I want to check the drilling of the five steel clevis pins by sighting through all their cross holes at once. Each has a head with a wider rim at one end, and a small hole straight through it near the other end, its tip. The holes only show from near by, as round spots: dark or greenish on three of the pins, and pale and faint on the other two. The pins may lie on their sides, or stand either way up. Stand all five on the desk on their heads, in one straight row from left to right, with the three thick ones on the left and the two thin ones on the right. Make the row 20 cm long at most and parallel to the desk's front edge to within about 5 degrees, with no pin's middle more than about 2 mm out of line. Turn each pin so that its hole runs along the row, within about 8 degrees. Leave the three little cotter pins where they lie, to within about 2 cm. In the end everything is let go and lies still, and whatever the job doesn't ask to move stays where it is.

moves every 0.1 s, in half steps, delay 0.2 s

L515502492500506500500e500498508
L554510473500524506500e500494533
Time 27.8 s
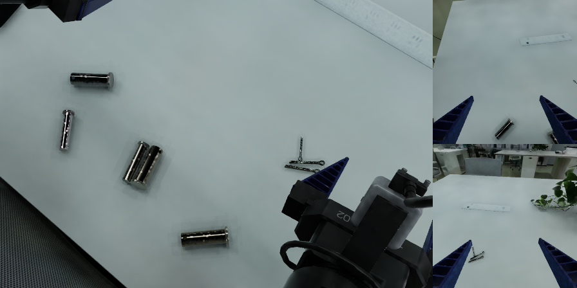C565 R551629295550531581586497448104e486615181 L465627365560558555568500427103e389622290

L598524441498548513500e501486567
L612544415496566522500e501474594
L593570403495574534500e501458612
L548594413496570544500e501442620
L494610443496562555500e501426620
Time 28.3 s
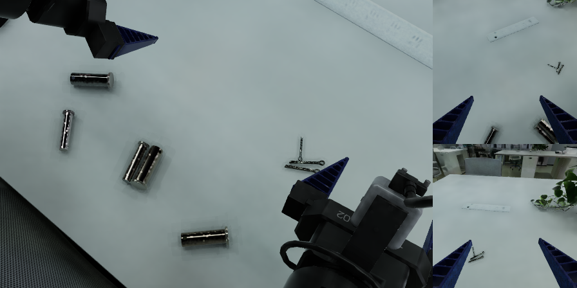C565 R551629295550531581586497448104e486615181 L484634351569567529535504407103e389617304

L441608486495548561500e503412613
L401590530495530561500e498404599
L379564563496514555500e494406580
L381536577499502547500e493416561
L404516570501496534500e494434541
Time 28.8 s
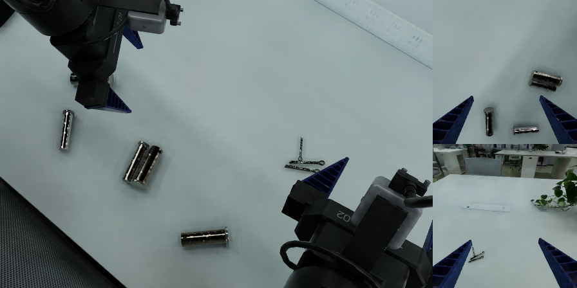C565 R551629295550531581586497448104e486615181 L473658345534594499489503401103e389598331

L442504544500496518500e496460522
L476502519498498507500e497484508
L496502501
hold
hold
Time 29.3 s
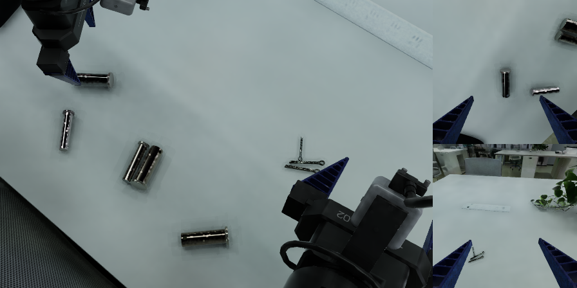C565 R551629295550531581586497448104e486615181 L456662357514599499490500400103e387585340

hold
hold
hold
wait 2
R500500500500500500460 L499514501500500500460
R500500500500500500460 L494528503500500500460
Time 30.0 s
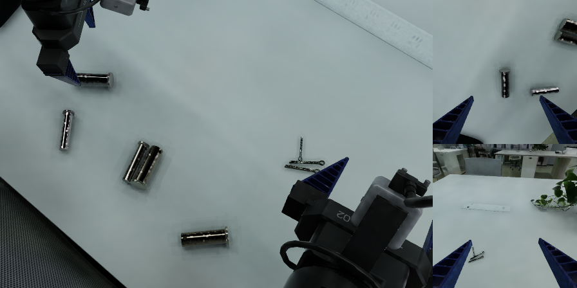C565 R551629295550531581586497448104e486615181 L456662357514599498490500400103e388585340

R500500500500500500460 L491554502501498501460
R500500500500500500470 L493570507501498501471
R500500500500500500482 L491550502501500501483
R497500503501500504494e514496495 L494542505501500501494
R493500504502500511500e520496495 L503550503
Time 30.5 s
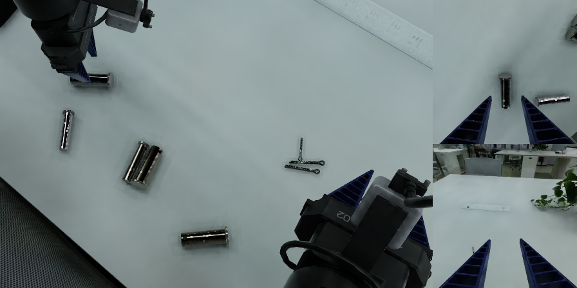C565 R551629295550531581586497448044e486615181 L456672357514599498491499400045e389589338

R485496511503498519500 L497544500
R482494513506498527500 L496528501
R482492513507500529500 L497514506501500501468
R482492513507500529500 L497506503501500501468
R479492516507500532500 L498502504503500500481
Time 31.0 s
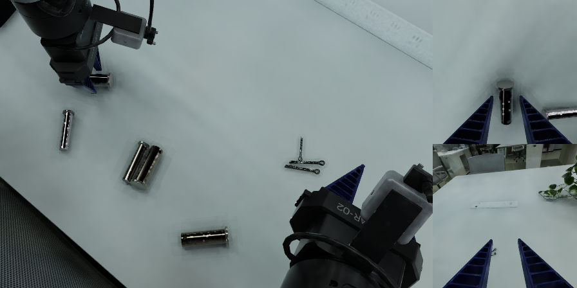C565 R548629297543536582585514449041e491615181 L456681357514599498491499400036e391592336

R481494515507500532500 L500502503503500500491
R481492515507500532500 L497488503501500501491
R482496513507500532500 L497476503501500501491
R484494515508500530500 L504450502500496497490
R484498512506500530500 L511430498497494494490
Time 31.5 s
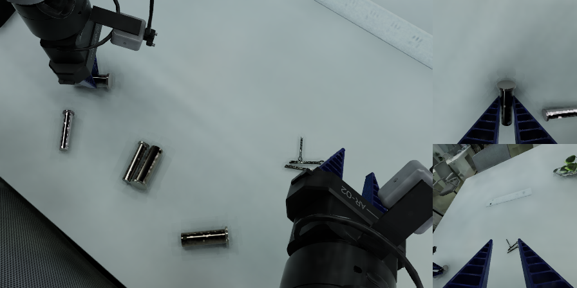C565 R542628301531542585576542451041e495616185 L455680357513599499491500400020e390592336

R493498507503500519500 L510450502499496496490
R491496508503500519500 L517460498495488491490
R484496512506500527500 L522456491488478487490
R481496515507500532500 L530456492487472482490
R481498515507500532500 L530464489484470482490
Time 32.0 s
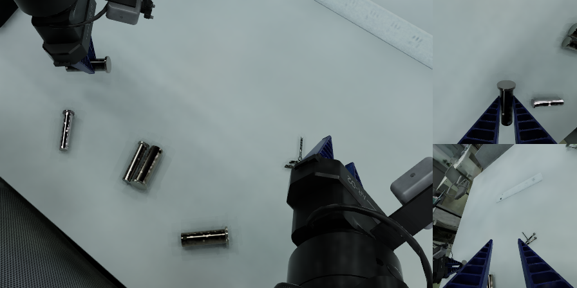C565 R537627304520544587564562454041e498616188 L458668356519598496499496400020e387589338

R482496513507500532500 L532466487483470481490
R482496513507500534500 L533464492484468479490
R481496515505500533500 L533466489485468481490
R481496515507500532500 L533466489485468481490
R481496515508500533500 L535464488484470479490
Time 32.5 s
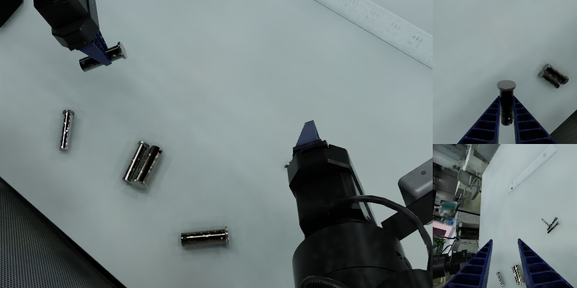C565 R532626307506543590542581459041e499617191 L466659353537593490525480405020e383589337

R482496513507500532500e508498503 L532464487484470479490
R481496515507500532500e511498503 L532464487485468481490
R481498515505500533500 L533464486485470481490
R479498516505500533500 L534466490485470481490
R479496516507498532500 L533466492485468481490
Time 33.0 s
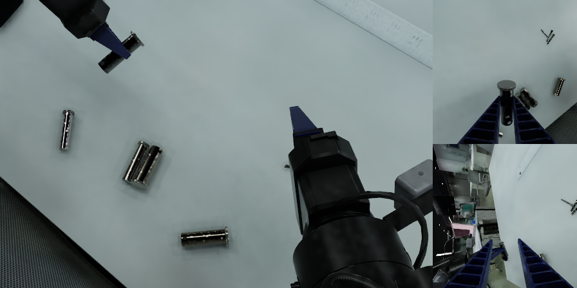C565 R526625311494537593516592465041e500617193 L475650350555583491546461420020e378592334

R479496513508500533500 L533466492487470479490
R482498513507500534500 L532464490487470479490
R481498515507500534500e506498500 L532464490485468481490
R481496515505500533500e509498498 L532464490485470481490
R477500513504498531500 L533464492487470479490
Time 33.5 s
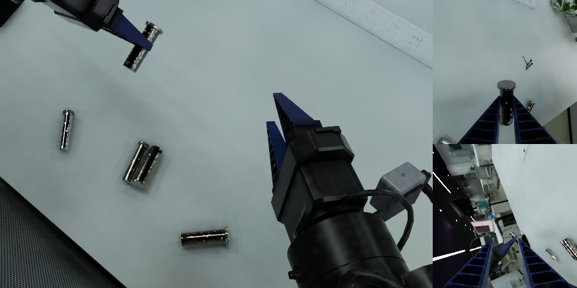C565 R520623315483526595487595471041e498618197 L483642347570572498558442443020e375598328

R475498517507500532500 L533464492487468479490
R472496520507500534500 L533462489485470481490
R469496520507500534500e496502504 L532462490485470481490
R468496521508500533500e501500501 L530462492487468479490
R468500518505498533500 L530462489487468479490
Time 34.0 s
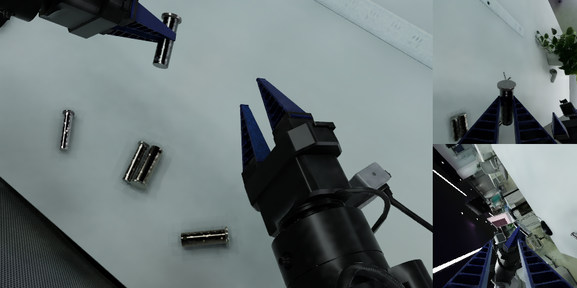C565 R514622319477514596459588477041e496619199 L492634344580560510560425470020e376606320

R477500516504498531500 L529464490487472479490
R484498512504498526500 L523470493488478484490
R487500509505500520500e506498497 L519476497492480488490
R493500504501500510500e516494488 L508484500497488494490
R493506501500498508500 L507490496496492496490
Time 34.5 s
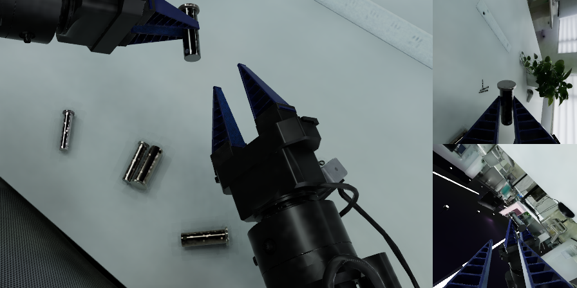C565 R508621323474502596437575481041e494620201 L499626342584549524551414494020e381615308

R494500503504500510500 L508488500495490494490
R496500504502500509500 L510486496496490493490
R497498503501500510500e515496492 L507490499497490494490
R497498503501500510500e519494491 L507490496496492496490
R494504503 L504492499497494497490
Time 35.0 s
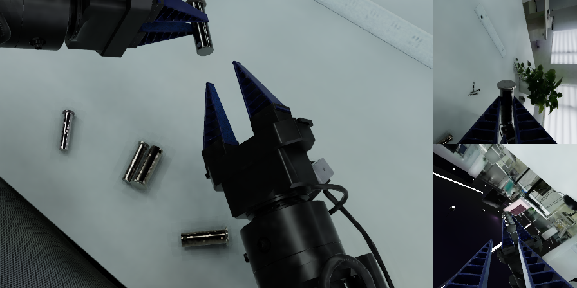C565 R507621324474498596431570482041e494620201 L502623341584545530547412502020e386618303

R497502503501500504500 L504492499499494496490e498498504
R497500503501500507500 L506492500497492494490e498498504
Re509498498 L506492500
Re510496496 L503492500
L500492503
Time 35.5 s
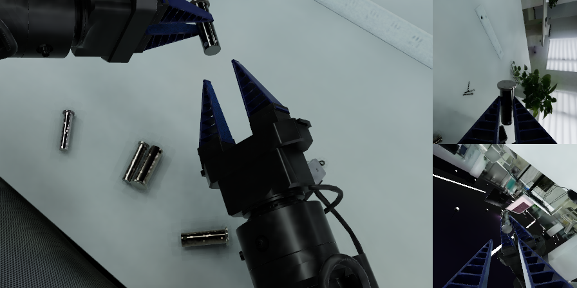C565 R506621324474496596427566483041e496619200 L503622341584544533544410508020e387619301

L500494503
L500496503
L500496503
L500496503
hold
hold
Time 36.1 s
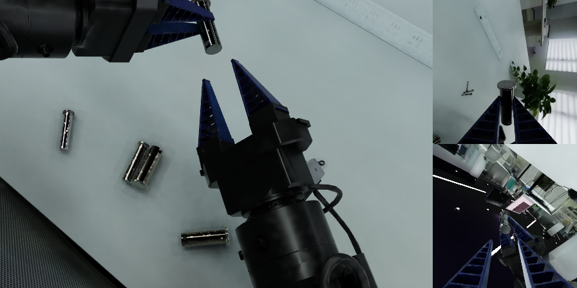C565 R506621325474496596426565483041e497619200 L503621341584543534543410508020e387619301

hold
R498500510
R496500522
R491498538
R489498548
R489498542 Le493494517
R491498532e518496516 Le492492518
R493500517e520494504
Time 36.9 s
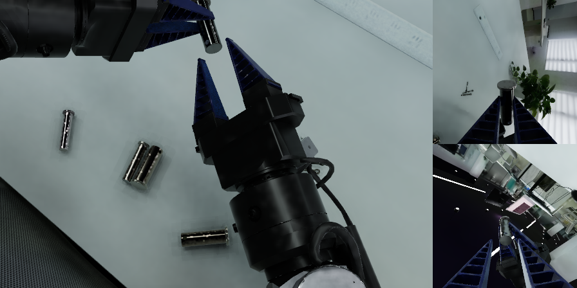C565 R504621332474496596427566483041e498619205 L503621341584543534543410508020e387619301

R497502506
R499502501500502500469
R501500501500502500469
R499500501500500500483e509498498
R500500500500500500491e510496496
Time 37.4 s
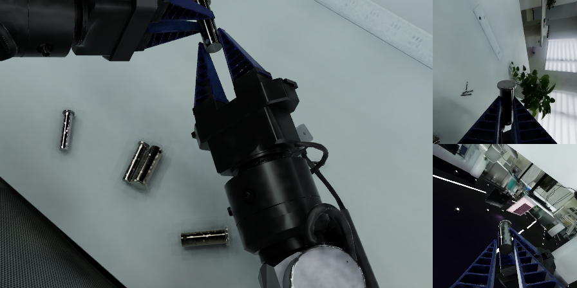C565 R503621336474496597426566483024e501619207 L503621341584543534543410508020e386618303

R500500500500500500491 L500500500500500500522
R500500500500500500491 L499500499500500500522
R504500486 L486496494499500501508
R509502471 L472492490500500503495e477494504
R519512456489502497490 L454496488497502506500
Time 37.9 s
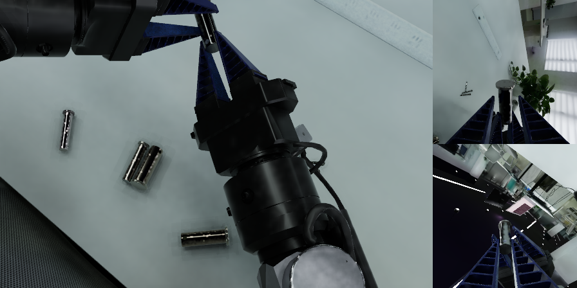C565 R503621335474496596426566483020e502618205 L503620341584543534543410507038e385618303

R527518446479502495490e549472432 L443504484495504510500
R527524449472500493490 L441522491493504517500
R523532457465500491490 L448538496490506519500
R523530463464500490490 L449546500492506521500
R522526464464498490490 L448548502493506522500
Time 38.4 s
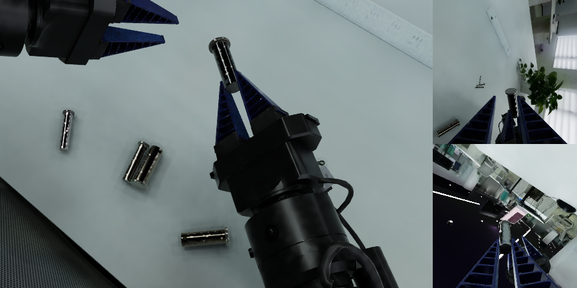C565 R510626324476514596428563472020e512611193 L491622338581551530551414509035e376615306

R523530463464500490490 L448548502490506522500
R525530462464500490490 L449548503490506522500
R522532461464498490490 L449550503492506524500
R526530463462498488490 L448550502492506524500
R529530463462500491490 L449548500490506522500
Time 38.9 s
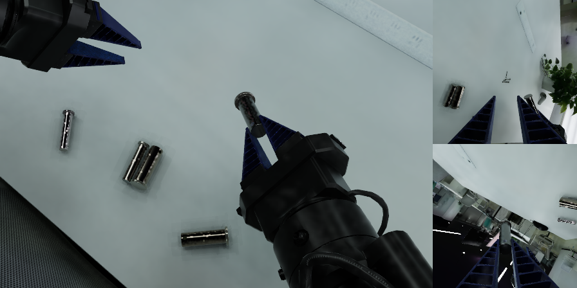C565 R517635314479549585432555452020e534589188 L478634338570568521567427510035e368609311

R530528465464502490490 L449548500490506522500
R529530463464502490490 L448548502490506522500
R527528462462500491490 L450546502492506521500
R532530463462500491490 L450544502492506521500
R533530465464500492490 L452544497490508522500
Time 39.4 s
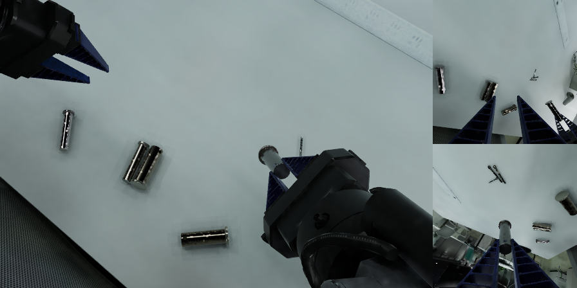C565 R524644303486577562435540435020e541581193 L465646338556582512581443510035e364604315

R530532462462502494490 L458538498490508522500
R530530462462502491490 L466532498490506522500
R529530463462500491490 L473526497490506522500e527498521
R530530465462502491490 L476522497490508522500
R530532465464502492490 L479520495490508522500
